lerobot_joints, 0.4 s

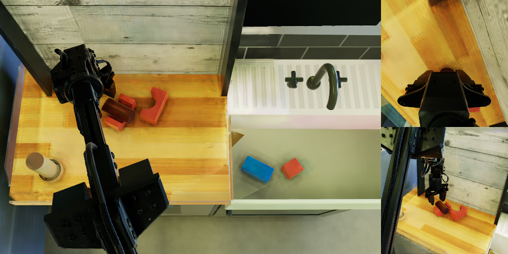R joints 22 48 -21 2 64 -44, 406 161 135, -3 0 -100, 90 -43 -2, 36. Camera 150 3 817, 30 -1 -95, 2 -100 1
{"j1.pos": 22.0, "j2.pos": 48.1, "j3.pos": -21.0, "j4.pos": 1.8, "j5.pos": 63.7, "j6.pos": -44.0, "grip.pos": 70}

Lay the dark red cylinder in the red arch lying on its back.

{"j1.pos": 22.2, "j2.pos": 40.1, "j3.pos": -25.5, "j4.pos": 1.7, "j5.pos": 73.9, "j6.pos": -42.6, "grip.pos": 69}
